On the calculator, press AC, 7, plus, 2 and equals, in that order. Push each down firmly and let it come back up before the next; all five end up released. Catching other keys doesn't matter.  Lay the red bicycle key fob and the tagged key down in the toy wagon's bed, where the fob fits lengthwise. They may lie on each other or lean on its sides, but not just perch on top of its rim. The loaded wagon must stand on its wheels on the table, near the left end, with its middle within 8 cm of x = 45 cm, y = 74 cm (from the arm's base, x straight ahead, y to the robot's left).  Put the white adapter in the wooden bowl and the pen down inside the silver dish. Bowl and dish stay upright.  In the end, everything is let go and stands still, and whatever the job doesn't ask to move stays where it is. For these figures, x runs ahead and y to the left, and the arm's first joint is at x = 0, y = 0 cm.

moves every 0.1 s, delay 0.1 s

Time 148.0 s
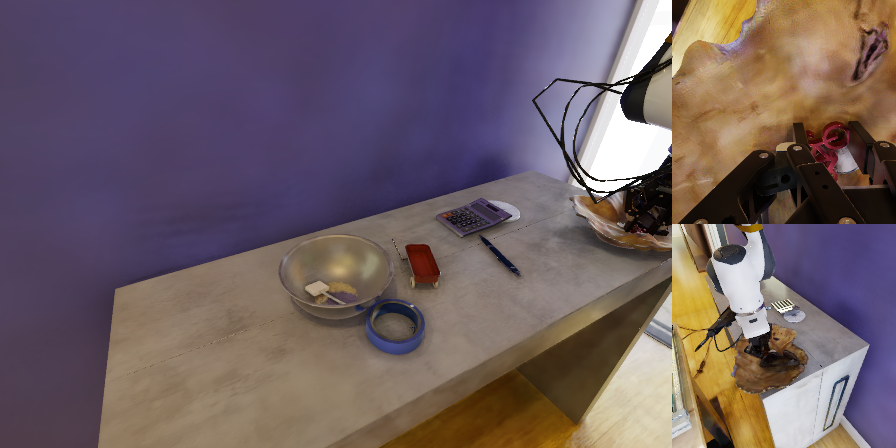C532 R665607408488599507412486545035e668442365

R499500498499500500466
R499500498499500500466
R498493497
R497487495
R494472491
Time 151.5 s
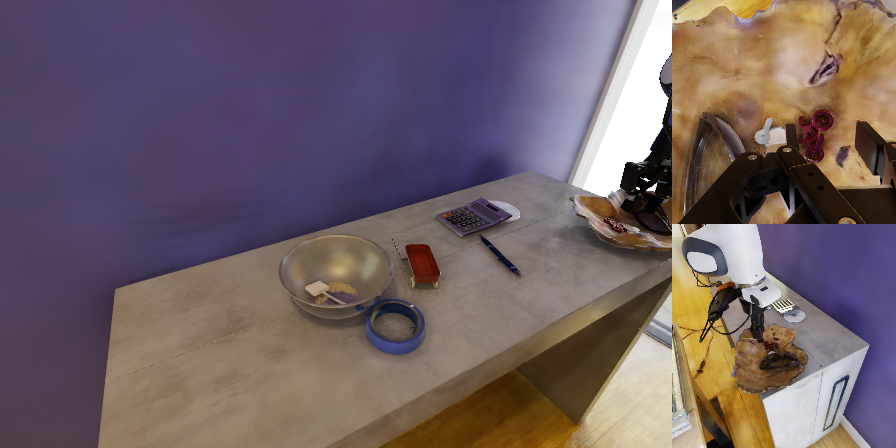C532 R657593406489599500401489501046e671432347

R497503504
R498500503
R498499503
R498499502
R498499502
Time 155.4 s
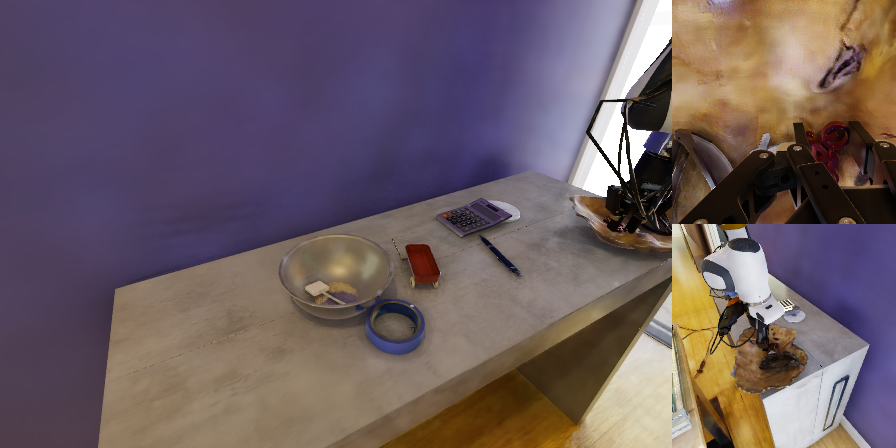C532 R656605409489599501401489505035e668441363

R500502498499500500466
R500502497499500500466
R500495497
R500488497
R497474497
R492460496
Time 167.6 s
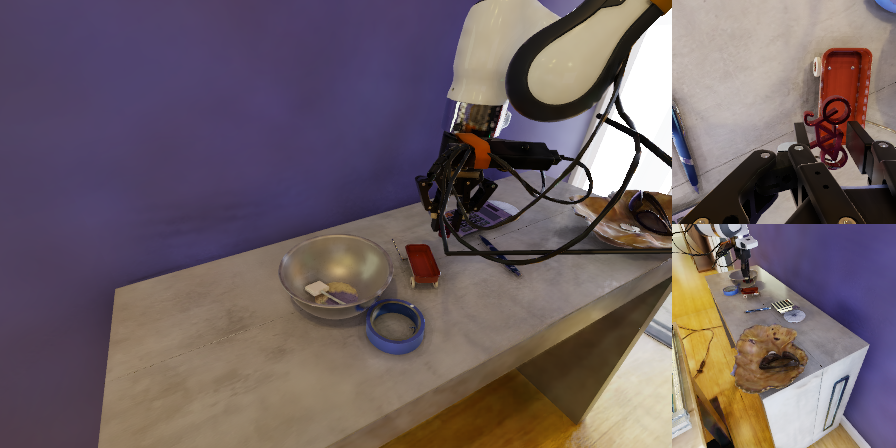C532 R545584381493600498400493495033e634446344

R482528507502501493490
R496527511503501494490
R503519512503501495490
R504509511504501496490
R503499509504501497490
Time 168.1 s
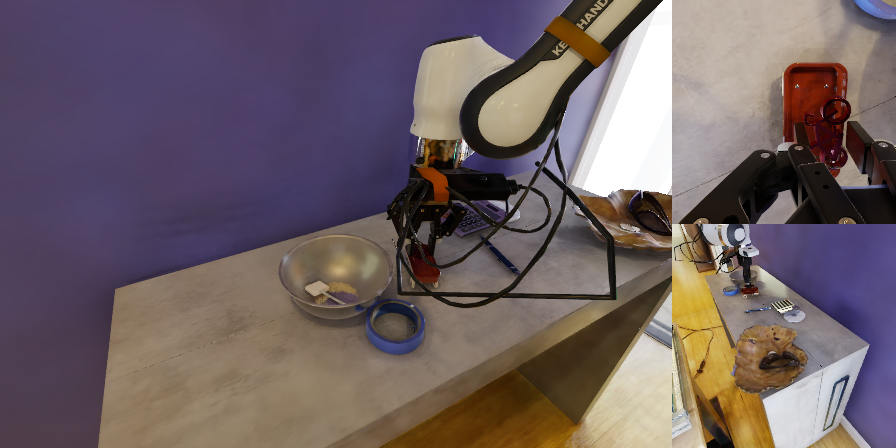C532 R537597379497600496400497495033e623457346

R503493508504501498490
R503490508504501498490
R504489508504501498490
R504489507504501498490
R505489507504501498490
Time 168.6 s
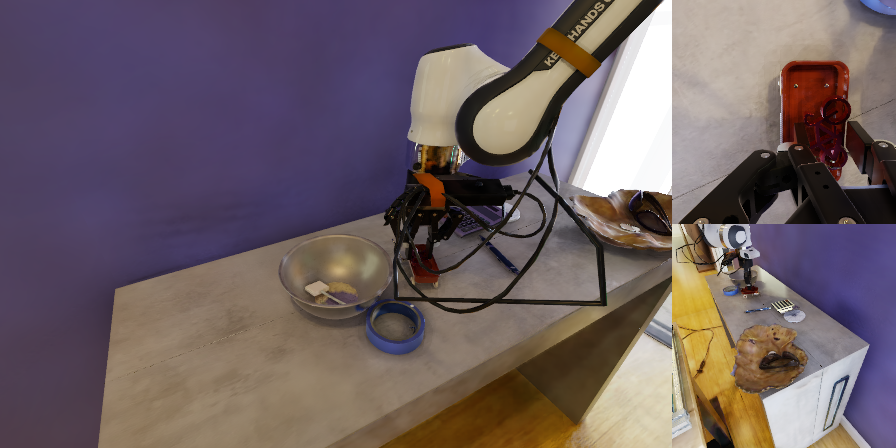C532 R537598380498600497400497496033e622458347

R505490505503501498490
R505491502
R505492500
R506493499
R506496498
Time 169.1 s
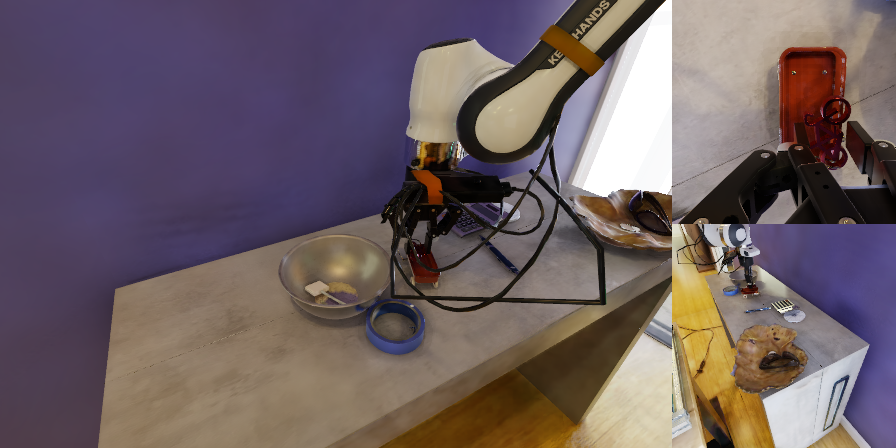C532 R537597382498600500400498497033e622458346

R505498498
R505501498
R503502498
R502501499
hold
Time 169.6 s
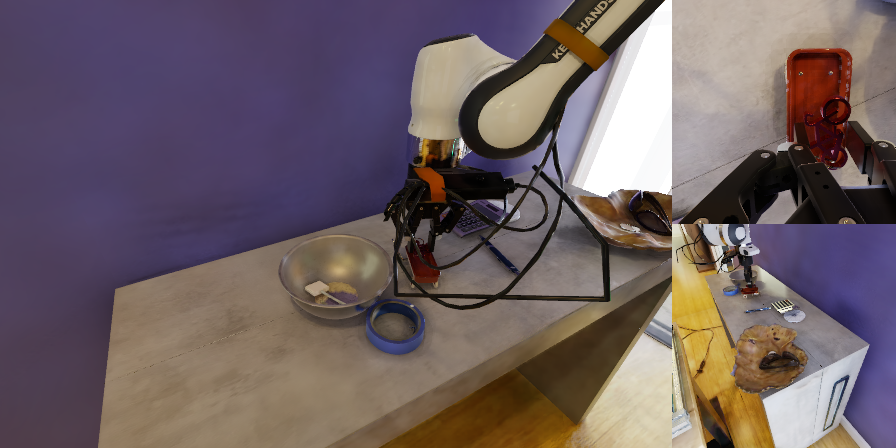C532 R538596382500600500400500497033e623457345

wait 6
R500503501
R501505502
R501507502
R500507503
R498507503
R497506503
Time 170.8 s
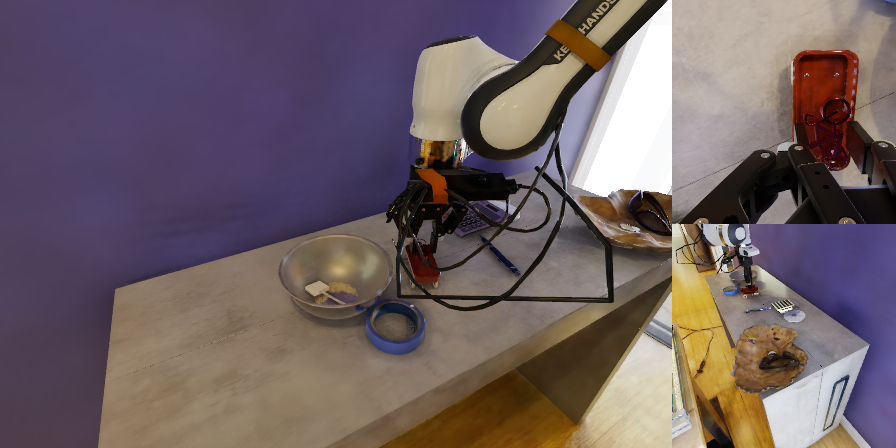C532 R539596381500600499400500497033e623456345

R497506502501500501514
R497506502501500501509
R497506502501500501509
R497505502
R497498502
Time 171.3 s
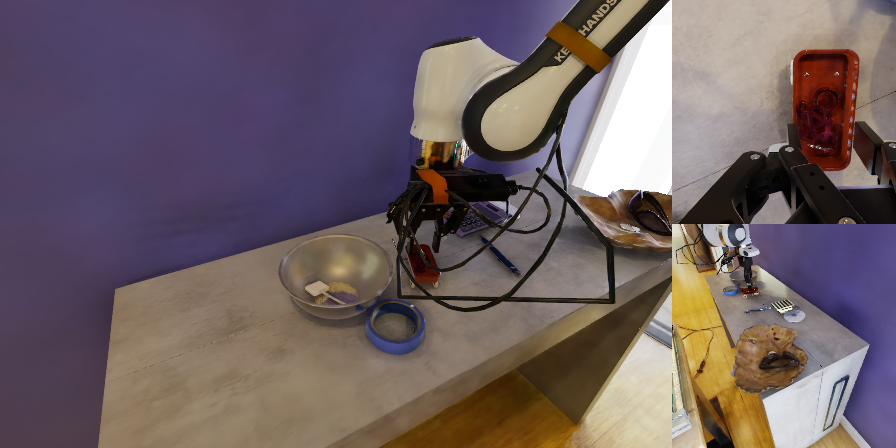C532 R539597382500600500400500497043e623456345

R498490502
R506475503
R514461505
R539460509500504501500
R564464511499507501500
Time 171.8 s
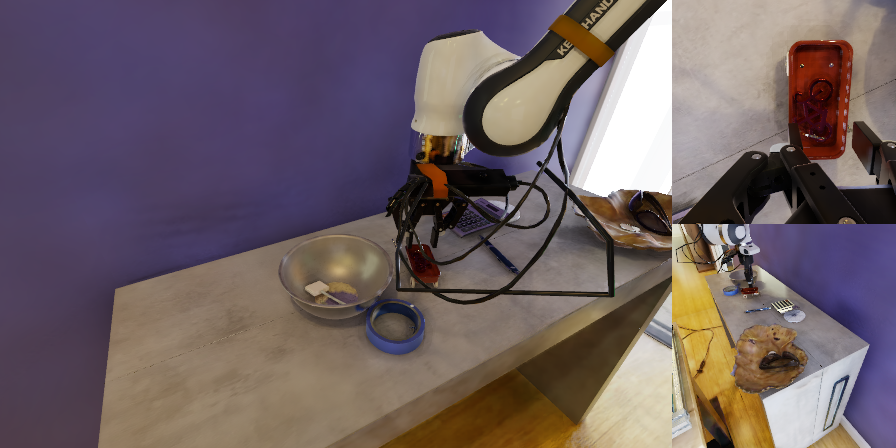C532 R539593384498600501400498497042e625454345

R587475513498509501500
R597483514498510503500
R600488512498510504500
R599489510498510504500
R597489509498510505500
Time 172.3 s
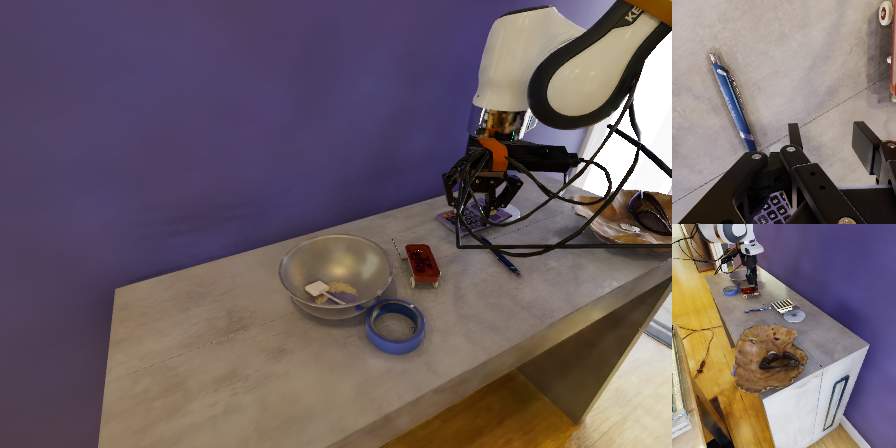C532 R567588392497600502400497509042e639443345

R595488509498510505500
R594488511499510505500
R593488512499509505500
R592488513499509505500
R590488513500509505500
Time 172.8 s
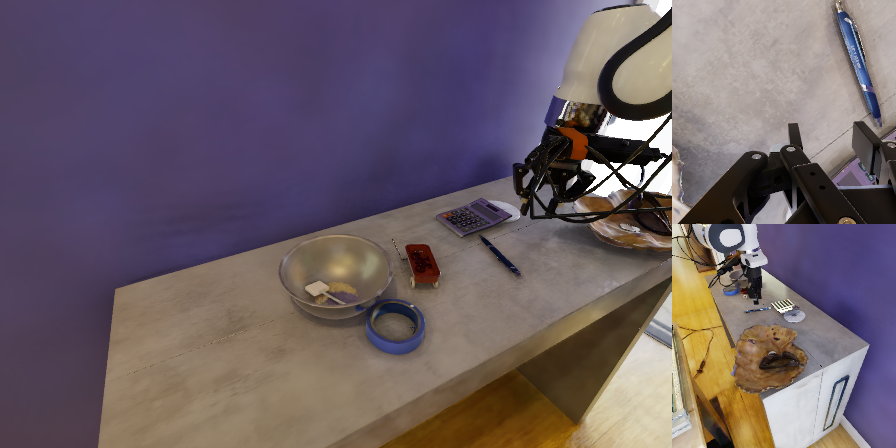C532 R603588400494600501403494523042e654435344

R589489514500510505500
R588489515500510505500
R587490516500510506500
R586490517501509506500
R578499516501508505500
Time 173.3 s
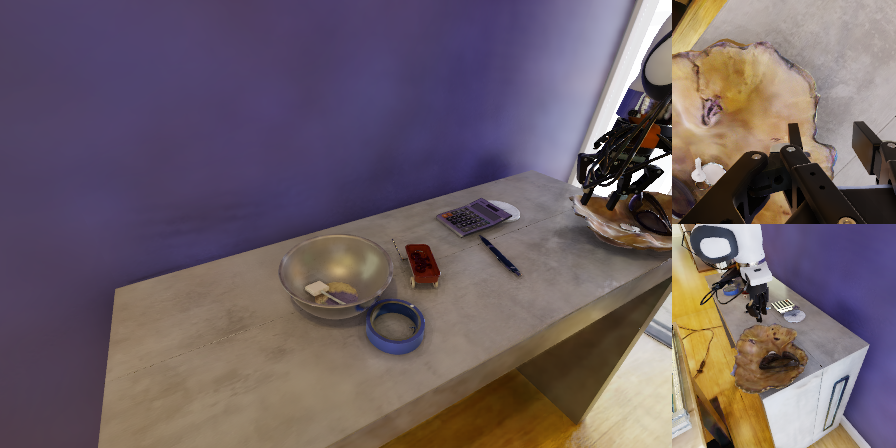C532 R637588407491600501407491536042e666431343

R570508515501507505500
R551516511501504504500
R536524510
R520523509
R508520510
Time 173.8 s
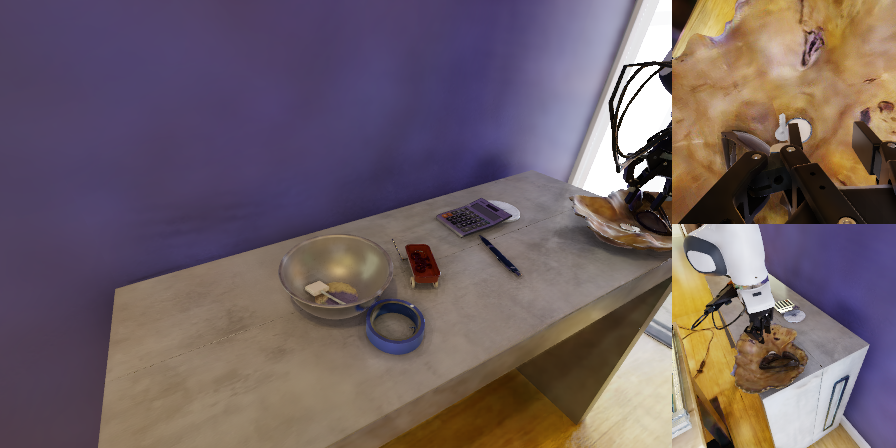C532 R662591410487599503411487543042e671432347

R500512511
R497506511
R496502510
R496500510
R496499509
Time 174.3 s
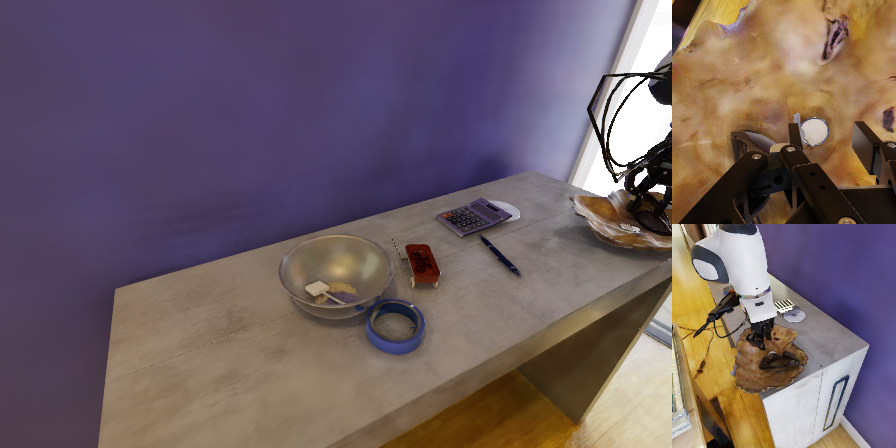C532 R664596410488599502410488543042e669434352

R496499509
R497500507
R498501505
R499501502
hold
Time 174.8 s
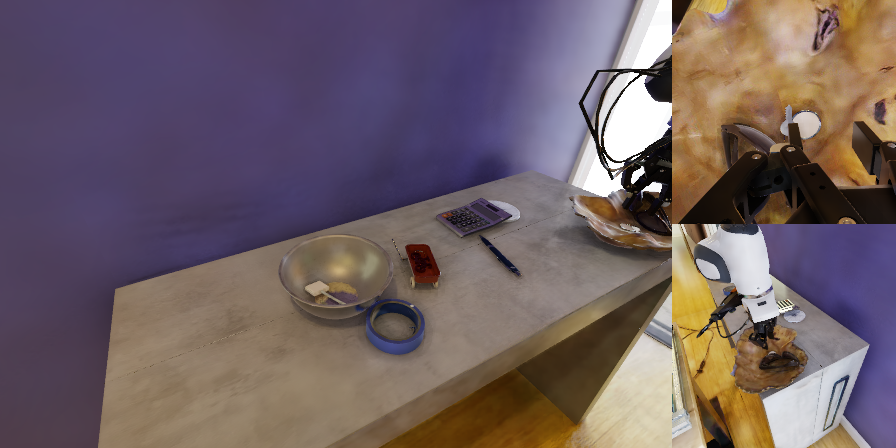C532 R663595412486599504411486543042e670435353

hold
R498500498
R499499498
R499499499
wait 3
R501504500500502499500
R503510501500504498500
R503516501501507497500
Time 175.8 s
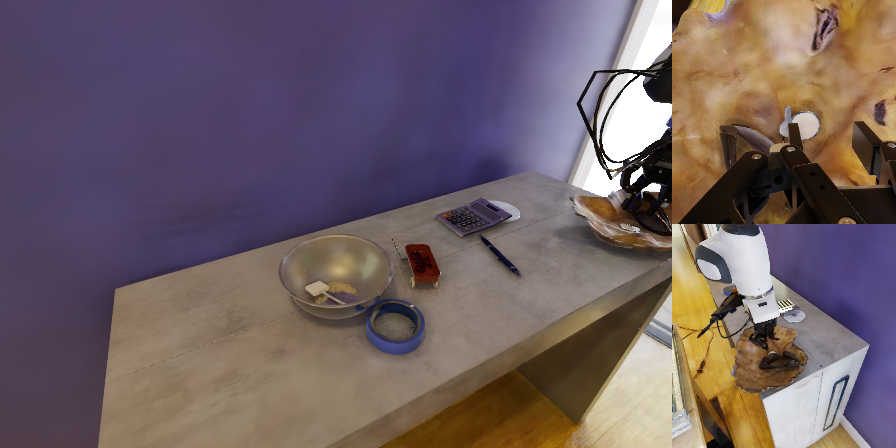C532 R663596412486599503411486543042e669435354

R502522502501509496500
R504524503501509495500
R505524504501508495500
R507521505501505496500
R507518506502503497500
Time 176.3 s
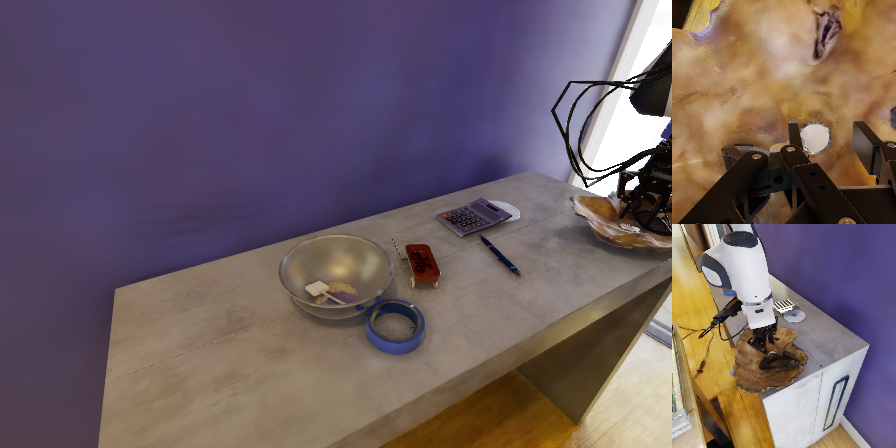C532 R663602412488599504415488552042e667438359

R506514506502501497500
R506511506
R505509505
R504507504
R504506504
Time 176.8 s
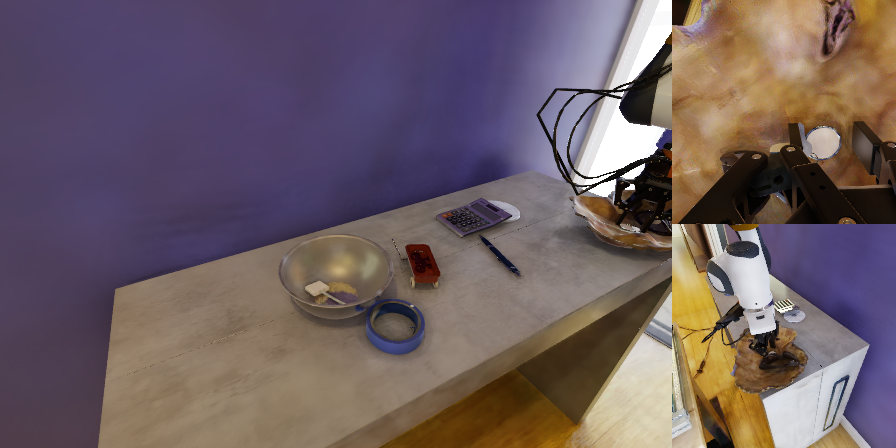C532 R663606412489599504416489553042e667442364

R504506503
R504505503
R505505503
R505505503
R505505502
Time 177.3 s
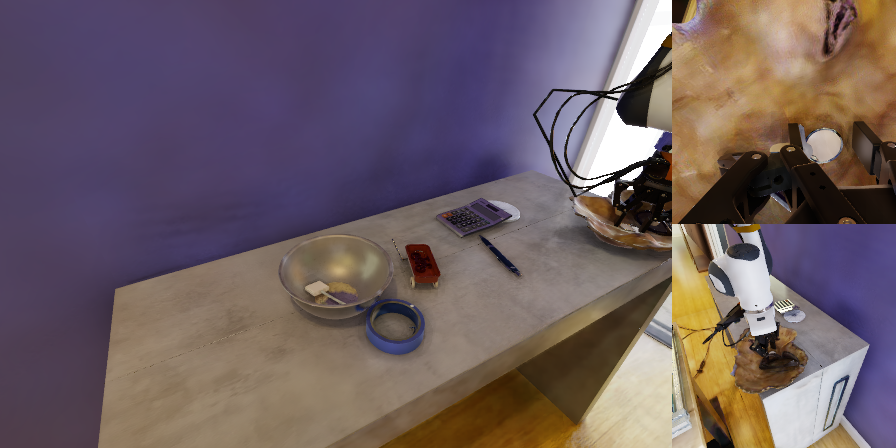C532 R663607413489599505416488553042e667443366

R505504502
R504504502
R504504501
R504504501
R504504501
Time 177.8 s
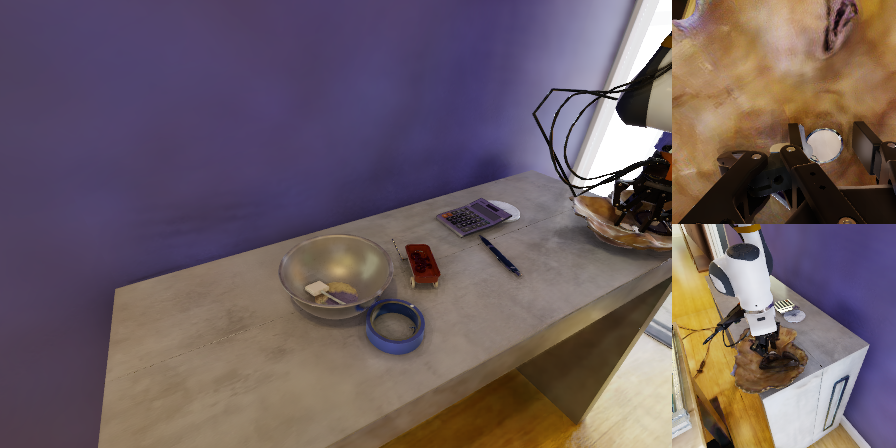C532 R664607413490599505416488553042e667443366

R503504500
R502504500
R502504499
R502504499
R501504499
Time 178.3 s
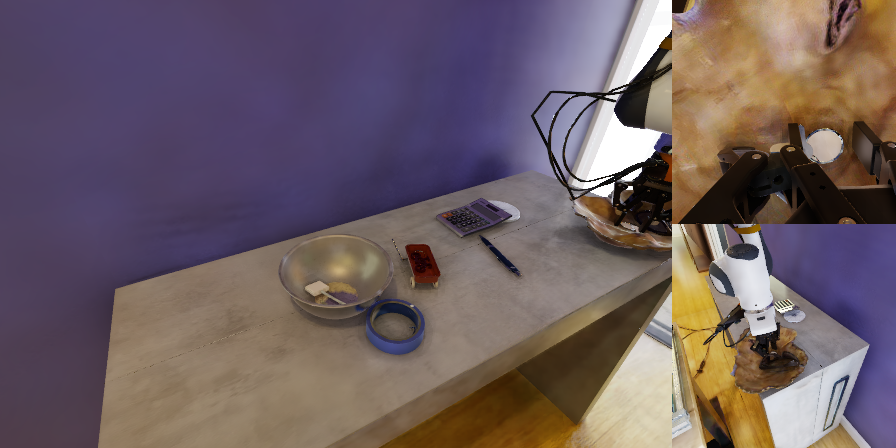C532 R664607414491599507416489553042e667443366

R501504499
R501504498
R501504498
R501504498
R501504498
R501504498
R501500498
R501496498
R502496498499500503500
R503496497500500506500
R502497497500500506500
R502499497499500505500
R500501497499500504500
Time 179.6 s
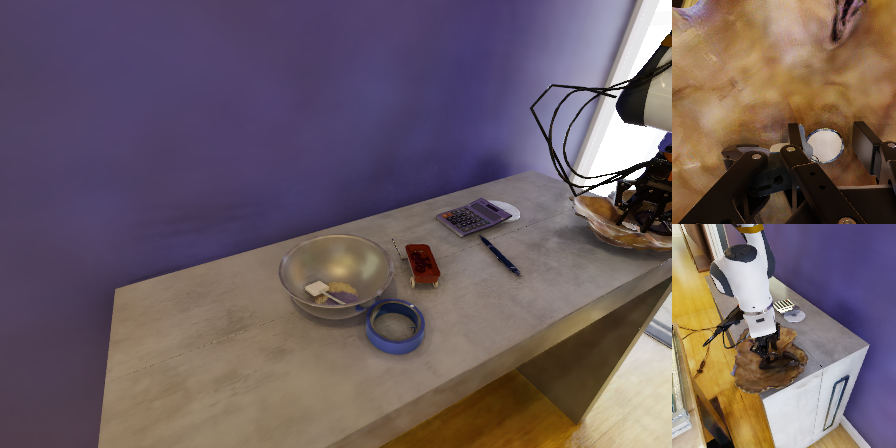C532 R665607414489599507417487554042e669443367

R497502496499499503500
R494502497499499503500
R493502498499499503500
R491502499499499503500
R489502500500500504500
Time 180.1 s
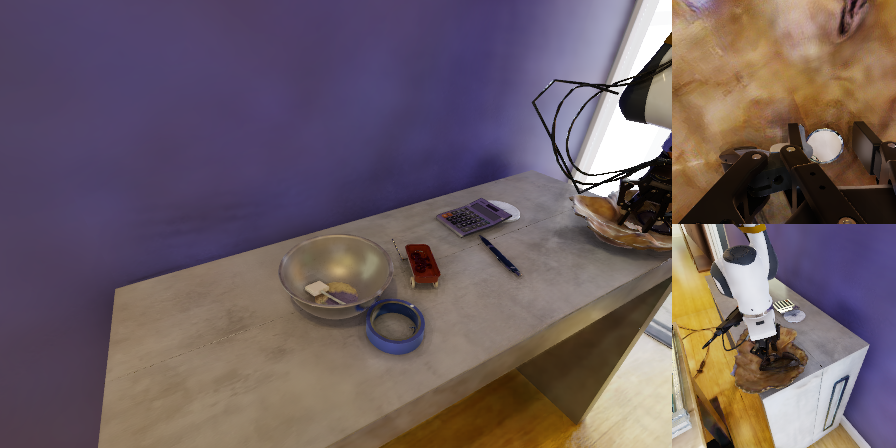C532 R666607414488599508417486553042e671443367

R488501501500500504500
R487502502500500504500
R489502502500499504500
R489502502500499504500
R491502501500499503500
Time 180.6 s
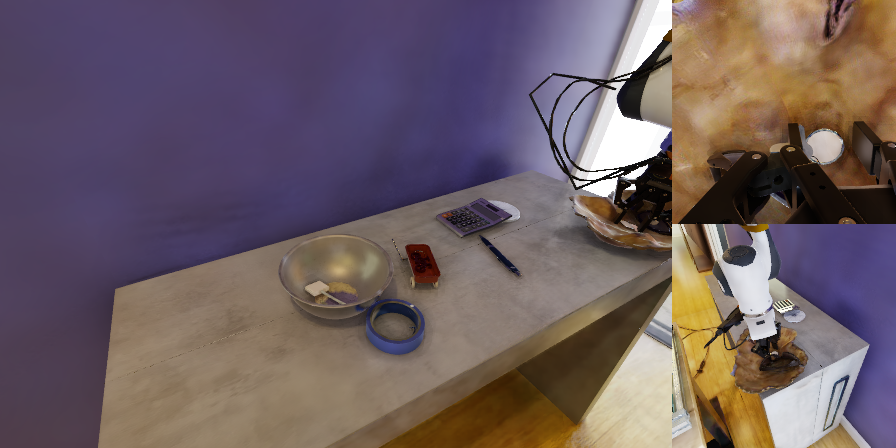C532 R664607415485599509417483553042e672443368

R492502500
R493502499
R493502499
R493502499
R494502499
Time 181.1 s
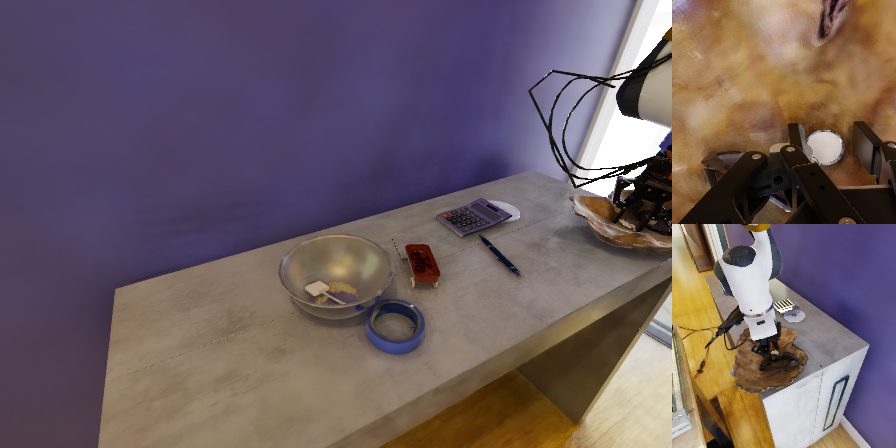C532 R664607415485598510417482553042e672444368

R494502499
R494502499
R494502499
R494502499
R494502499
R494502499
R494502499
R493502498
R492502498
R490501498
R490501497
R489501497
R489501497
R491501497
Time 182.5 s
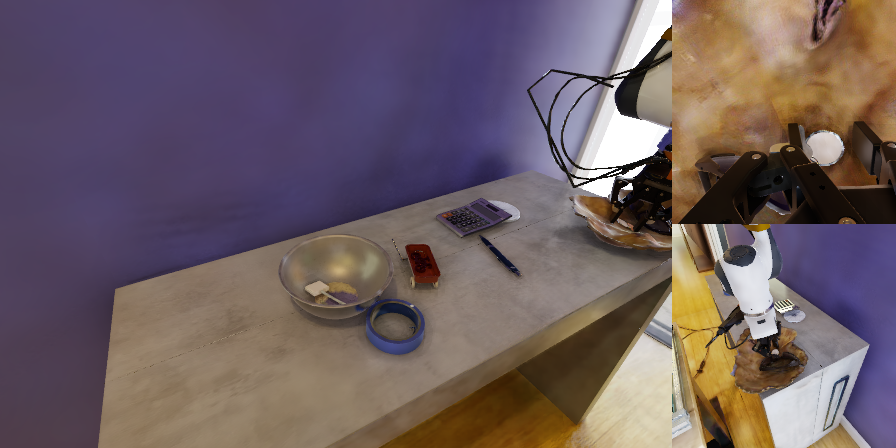C532 R662607415484598510417481552042e672444368

R492501497
R493501497
R493501497
R493501497
R493501497
R493501497
R493501497
R494501497
R494501497
R494501497
R494501497
R494501497
R494501497
R494501497
R494501497
R494496497
R494491497
R497486498500500502506
R502481500501498503506
R506479501502497503500
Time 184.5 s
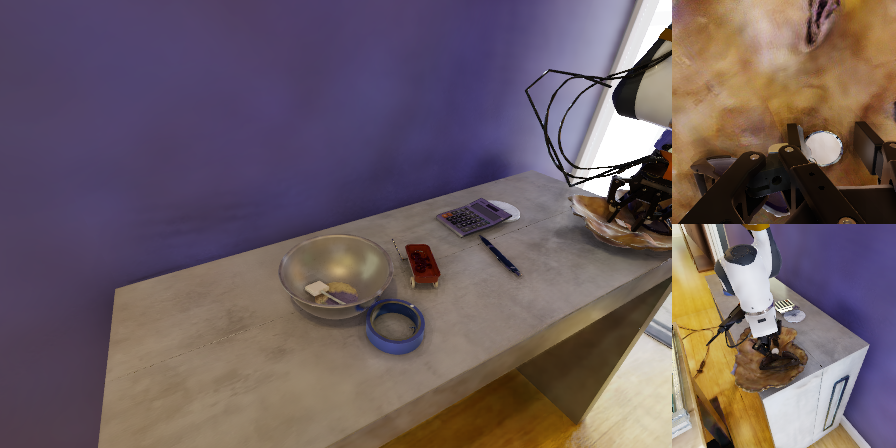C532 R661606415483598509417481553046e672443368

R511477502503497502500
R511479501503497502500
R510481499503497501500
R509483498503497501500
R508484498502498501500
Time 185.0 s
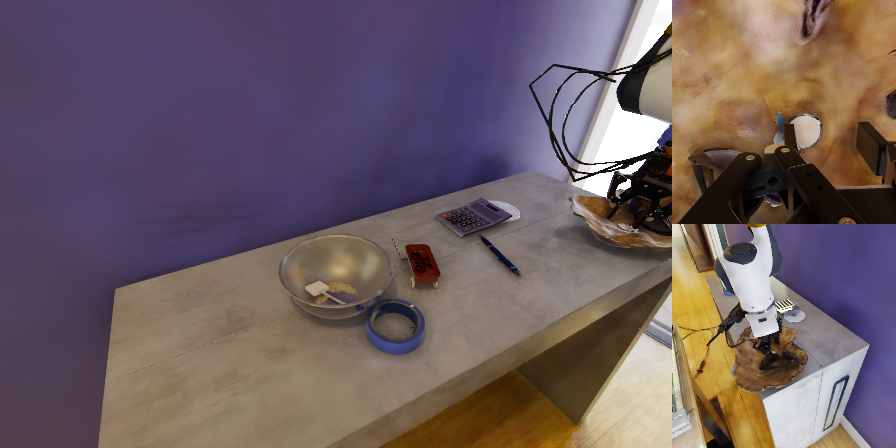C532 R661605416482598510417479552048e672442366

R507484498
R506484499
R506484500
R505486502
R503490502
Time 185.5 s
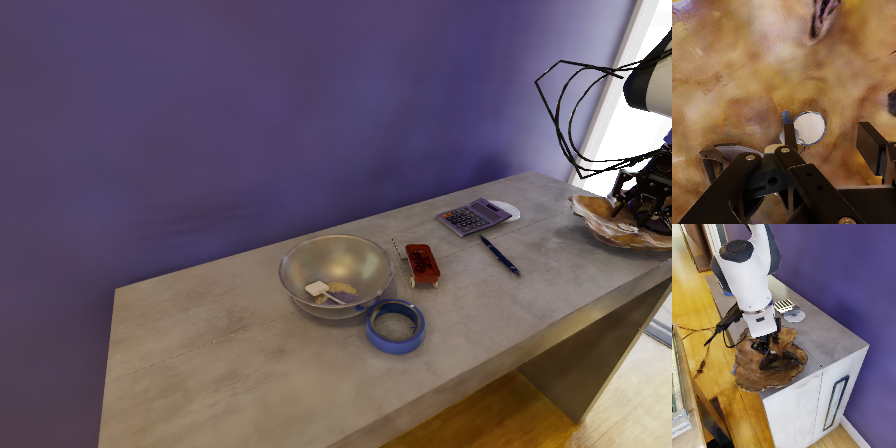C532 R662603415481598511417478551048e673441364

R501495502
hold
R500503501
R500504501
R500504501
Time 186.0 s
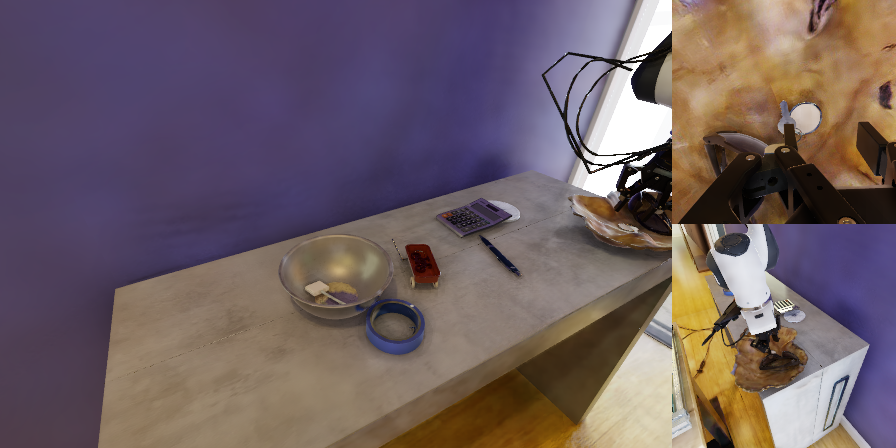C532 R663600416480597512416477550048e673439361

R500504501
R499504501
R499504501
R499504501
R499503502
R499502503
R499501504
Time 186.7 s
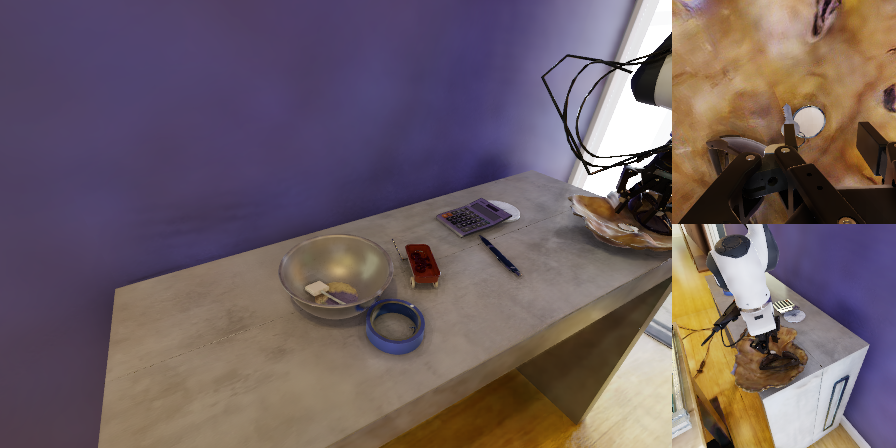C532 R663601415480597511416478550048e673439362

R499500503
R500500502
hold
hold
hold
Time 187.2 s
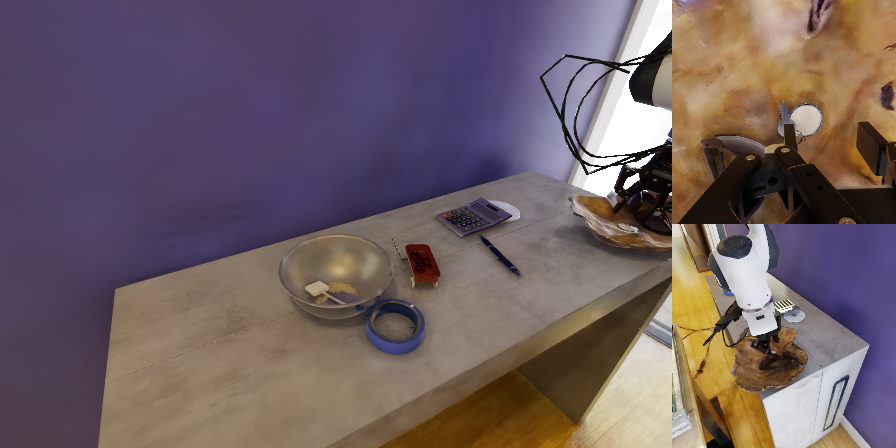C532 R663601416480597511417477550048e673439362

hold
R502502495496498496500
R503505490492496492500
R502508487491496492500
R498510482492497494500
R498510484495498497500
R500510488497499499500
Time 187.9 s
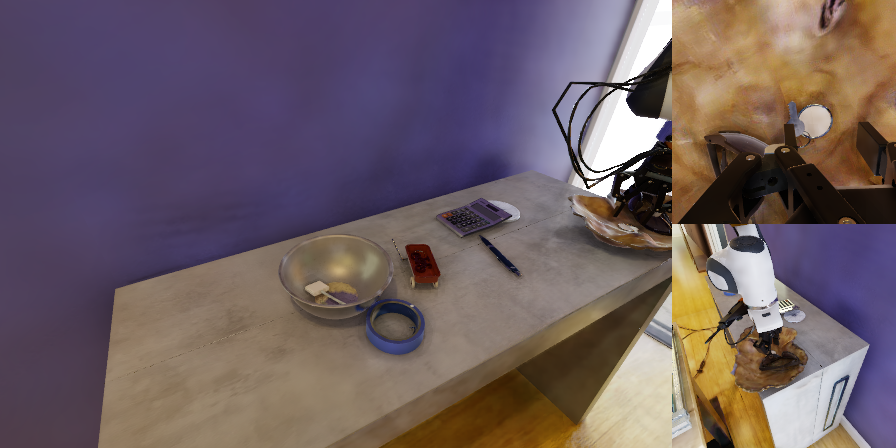C532 R663603415488599504413487548048e670440363

R502507492
R503504495
R502501497
R502500498
R501499499
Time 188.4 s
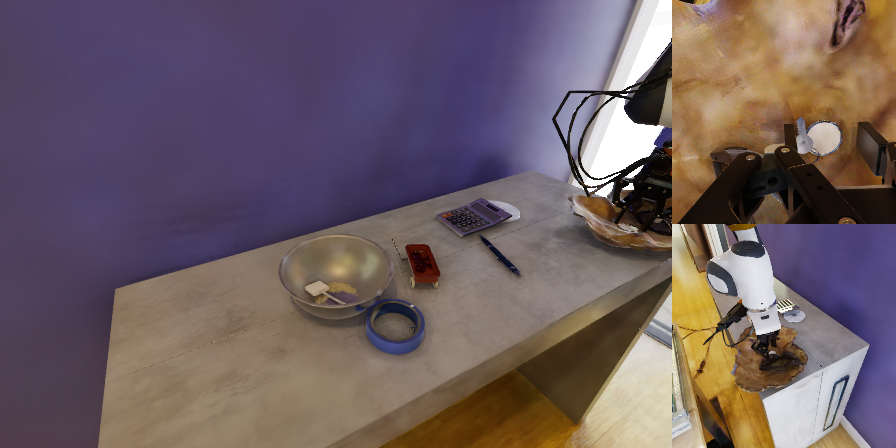C532 R664605413488599502413489548048e669441364

R501499499
R501499499
R501499499
R501499499
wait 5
R499501499
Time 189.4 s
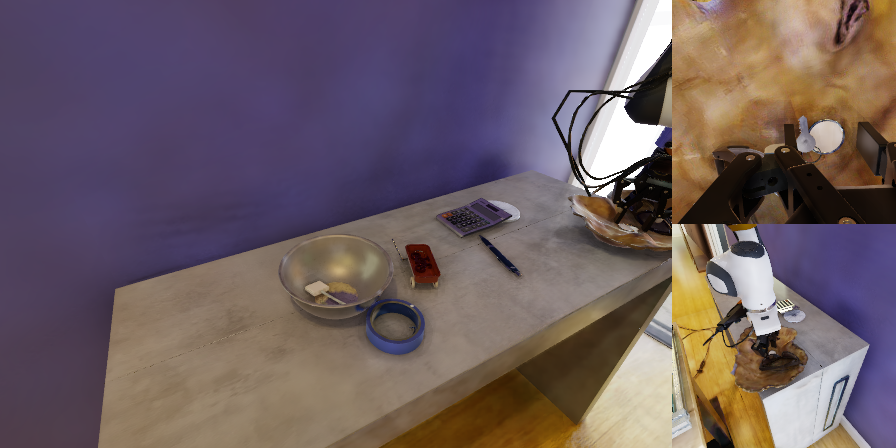C532 R664605413488599502413489548048e669441364

R500503499
R501504499
R501506499
R501507500
R501507500
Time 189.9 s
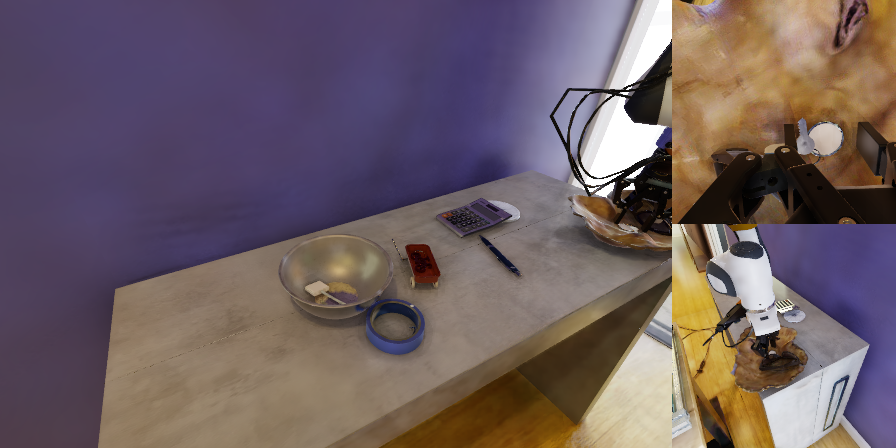C532 R664606413488599503413488548048e670441365

R501507501
R500506502
R500506502
R500505503
R500504503
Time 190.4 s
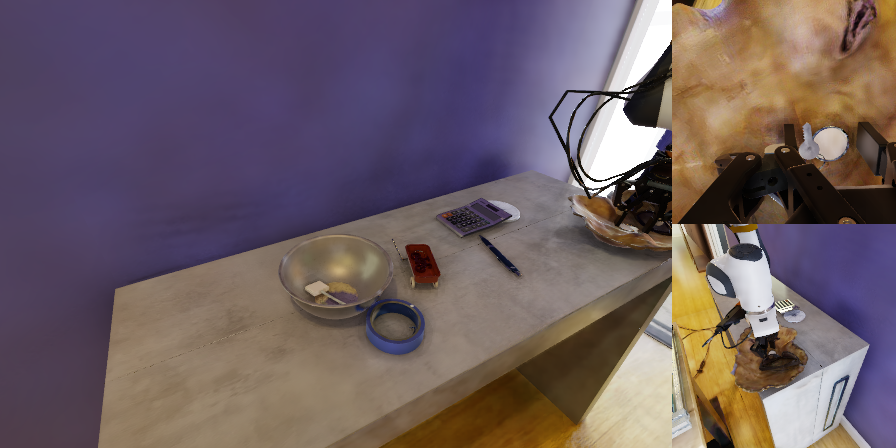C532 R664607412488599502413488548048e670442365

R500504504
R500504504
R500504504
R500503503
R500502502
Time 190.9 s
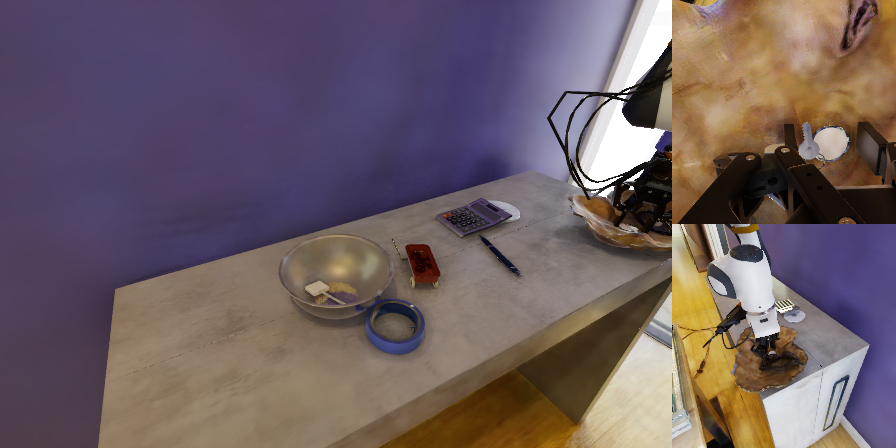C532 R664607412488599502413488548048e670443366

hold
hold
hold
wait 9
R500501499499500500474
R500501499499500500474
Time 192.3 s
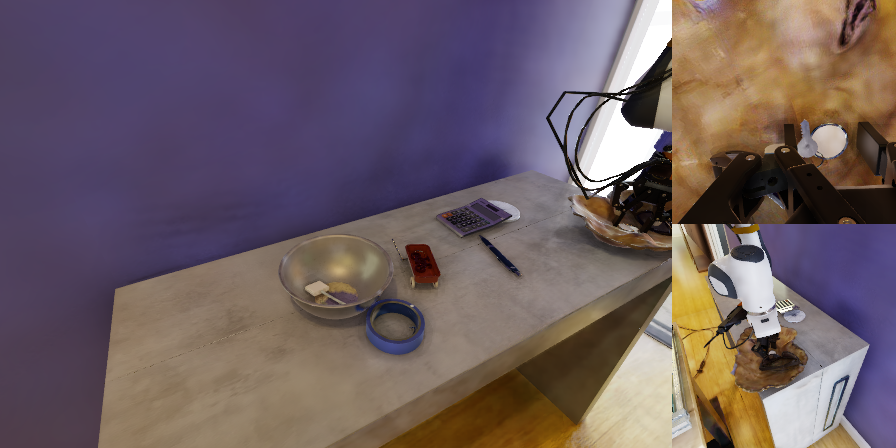C532 R664607413488599503413488548048e670443366

R499501499499500500477
R498499497499499500487
R498498497499499500487
R498498497499499500487
R498499497
R498499497
R498498497
R498499497
R498499497
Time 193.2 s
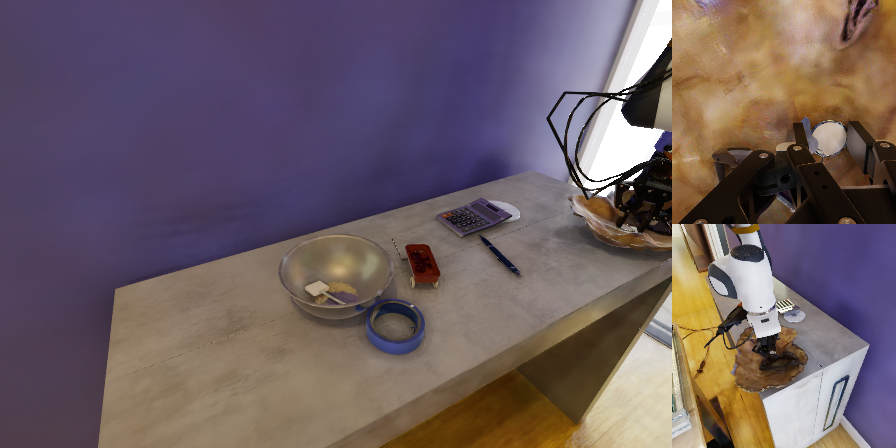C532 R664607413488599503413488548035e670443366

R498498497
R498498497
R498498497
R498498497
R498498497
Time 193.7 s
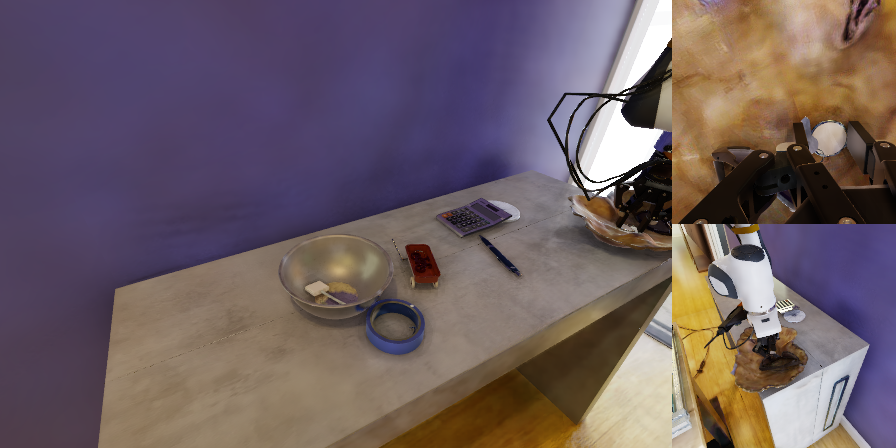C532 R664607413489599503412489547035e669443366

R498498497
R498498497
R498498497
R498498497
R498498497
R498498497
R498498497
R498497497
R498496497
R498495497
R498494497
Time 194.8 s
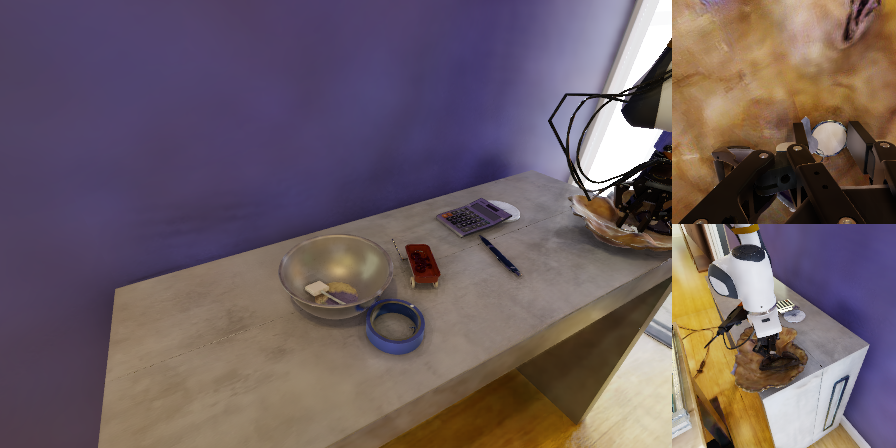C532 R664607413489599502412489547035e669443366

R498493497
R498491497
R498491497
R498492497
R498492497
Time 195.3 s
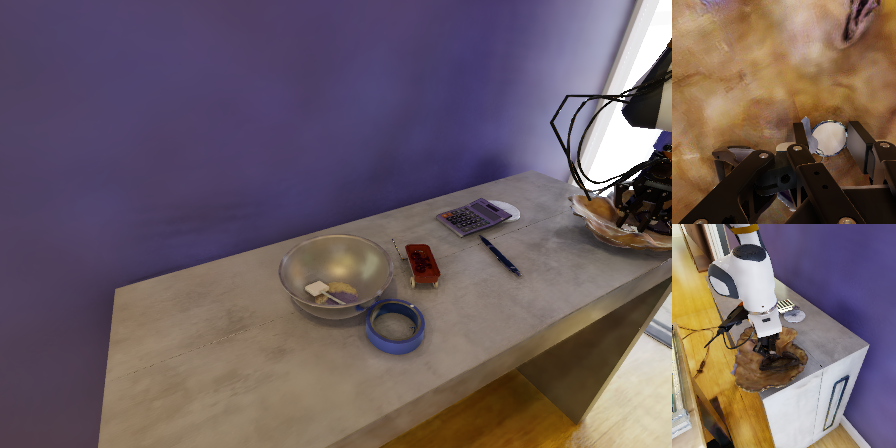C532 R664607413489599502412489547035e669443366

R498492497
R498492497
R499492498
R500493499
R500495500
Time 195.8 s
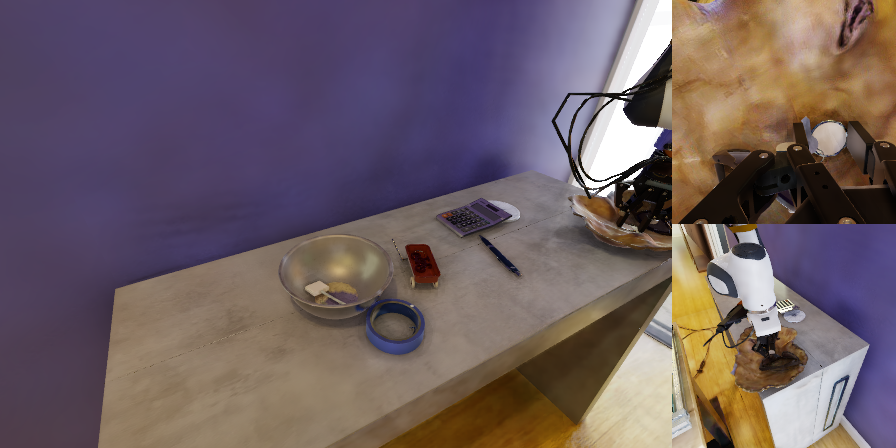C532 R664606412488599501413489548035e669442365

R500497500
hold
hold
hold
R500502501
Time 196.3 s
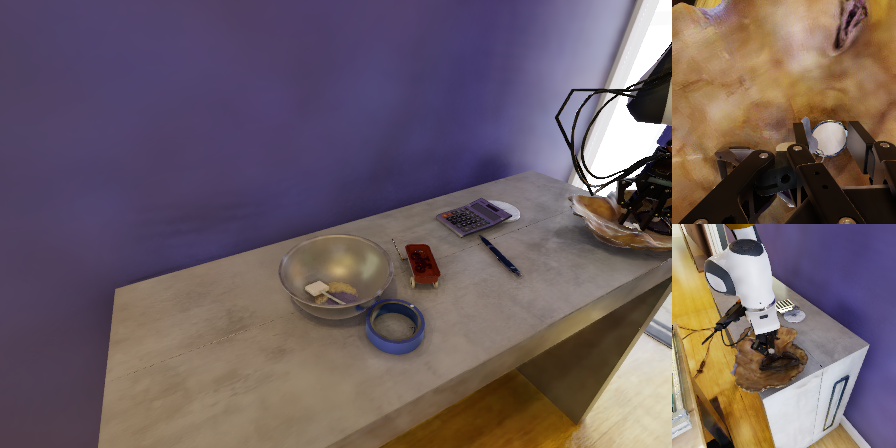C532 R664605412488599502413489548035e669441363

R500502501
R500502501
R500502501
R500502501
R500502501
R500496501
R499489500
R495478499
R492468497
R482453492
R474443487
